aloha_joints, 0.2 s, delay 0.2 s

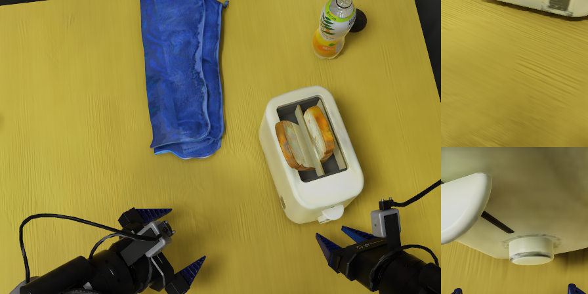R joints 30 -44 15 -130 -40 29 -73, 254 -189 69, 65 41 -64, 14 -89 -43, 61. L joints -1 59 -36 -123 63 25 121, 285 80 100, 39 -73 -56, -88 -47 1, 103. Camera 161 33 1082, 27 -4 -96, -14 -99 0
[-0.019, 1.027, -0.620, -2.138, 1.098, 0.441, 2.105, 1.00, 0.517, -0.766, 0.255, -2.265, -0.691, 0.511, -1.269, 0.59]

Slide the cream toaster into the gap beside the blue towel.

[-0.021, 1.031, -0.618, -2.139, 1.101, 0.441, 2.108, 1.00, 0.496, -0.757, 0.253, -2.259, -0.688, 0.532, -1.262, 0.58]
